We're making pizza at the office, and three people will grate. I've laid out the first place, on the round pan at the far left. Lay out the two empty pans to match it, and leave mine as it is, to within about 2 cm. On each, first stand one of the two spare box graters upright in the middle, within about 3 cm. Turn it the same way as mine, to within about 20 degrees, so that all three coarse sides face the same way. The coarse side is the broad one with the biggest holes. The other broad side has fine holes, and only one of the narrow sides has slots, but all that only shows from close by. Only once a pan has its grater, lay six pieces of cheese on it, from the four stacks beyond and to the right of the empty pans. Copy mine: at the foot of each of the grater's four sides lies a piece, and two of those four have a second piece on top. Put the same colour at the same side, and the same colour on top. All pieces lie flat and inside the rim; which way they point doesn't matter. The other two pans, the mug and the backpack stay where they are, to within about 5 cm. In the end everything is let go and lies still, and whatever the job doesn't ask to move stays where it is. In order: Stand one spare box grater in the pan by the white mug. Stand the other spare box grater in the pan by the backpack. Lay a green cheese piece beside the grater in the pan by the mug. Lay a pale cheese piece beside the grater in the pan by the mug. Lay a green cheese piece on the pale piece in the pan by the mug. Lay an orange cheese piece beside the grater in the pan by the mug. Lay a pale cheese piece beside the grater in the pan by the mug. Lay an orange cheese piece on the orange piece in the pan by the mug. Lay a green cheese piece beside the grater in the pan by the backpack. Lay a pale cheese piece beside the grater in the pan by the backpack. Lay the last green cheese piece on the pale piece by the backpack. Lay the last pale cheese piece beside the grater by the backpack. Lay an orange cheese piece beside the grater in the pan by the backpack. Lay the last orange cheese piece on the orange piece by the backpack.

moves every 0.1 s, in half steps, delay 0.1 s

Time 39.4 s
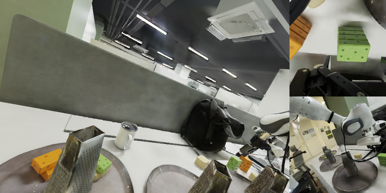C509 R686565419487596526411500454086e677447300

hold
hold
R504500499
R506500499
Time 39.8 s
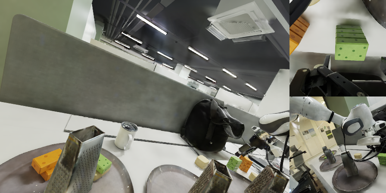C509 R685565419486596526411500454086e676447300

hold
hold
hold
hold
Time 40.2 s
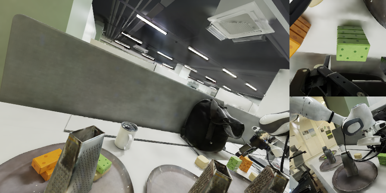C509 R686565419487596526411500454086e676447300

hold
R498512502500502500500
R499524506500504500500
R500530508
R500532508
R500528510
R502524510
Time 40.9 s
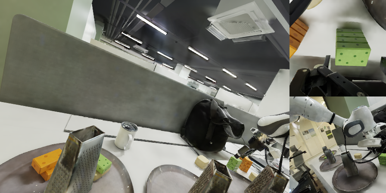C509 R685569419486596525411499454086e676449301

R502522510502506500500
R504520509504506499500
R504520509504506499500
R502514510504506499500
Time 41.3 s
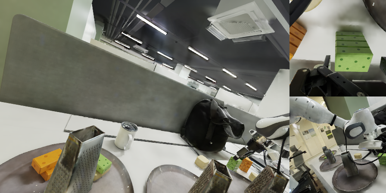C509 R685572419486596524411499454086e676452302

R502508512504506499500
R502504512504506499500
R502500512504504499500
R502500510504506499500
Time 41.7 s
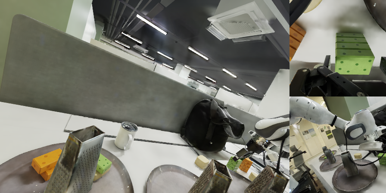C509 R685573419486596524411499454086e676453303

R501500508504506499500
R501502506504504499500
R501502504
hold
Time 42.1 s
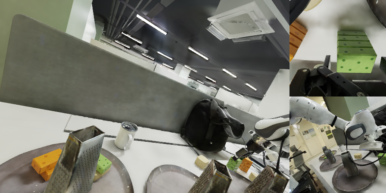C509 R686573420487596525411499455086e676453303

hold
hold
hold
hold
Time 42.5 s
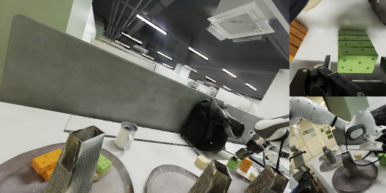C509 R686573420487596526410500456086e676453303

R499500496500500500460
R499500496500500500460
R499500496500500500460
R499500496500500500460
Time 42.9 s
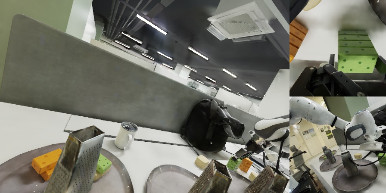C509 R686573420487596526410500456067e676453303

R499500496500500500460
R499500496500500500460
R499488496498500500460
R499474496498500500460
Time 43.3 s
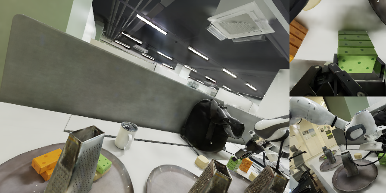C509 R686573421487596527410500456061e676453303

R499446496
R501416496
R500422492
R501442484
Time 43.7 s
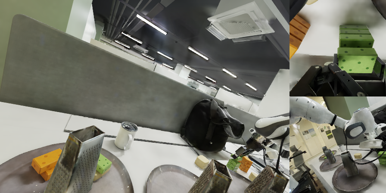C509 R686569422487595528410501457061e676451302

R500466480494498501490
R500486478494498501490
R498492480494498501490
R499492484494498501490
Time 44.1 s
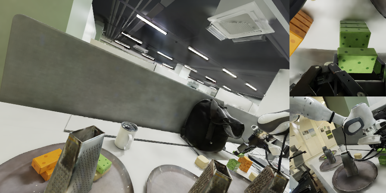C509 R686564422488595529410502457061e675448301

R500488488
R500488492
R501490496
R502496498
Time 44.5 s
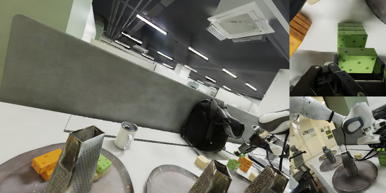C509 R686563420487596526410500456061e675447300

hold
R500504500
R500506502
R500504502
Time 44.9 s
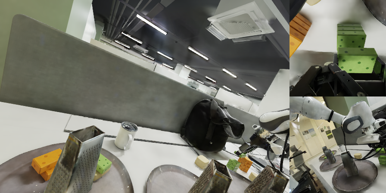C509 R686562420487596526410500456061e675446300

R501502504
R501502504
R501502504
R501502504
R501502504
R501502504
R501502504
R501502504
R501502504
R501502504
R501502504
R485502495
R466504484
R443506468502492500490
R426506453500486500490
R427500447500484498490
